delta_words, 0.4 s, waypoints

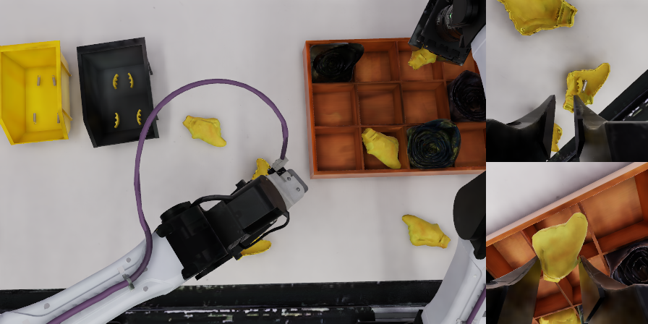R 333 765 359, 16 91 37, 91 1 -41, 43. L -5 781 46, 31 92 23, 64 -2 -77, 20. Camera 863, 0 98 19, 100 0 0

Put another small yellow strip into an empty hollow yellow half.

R close 43 L left 110 up 43 away 130 tipaway 2 ccw 29 tipright 9 open 1
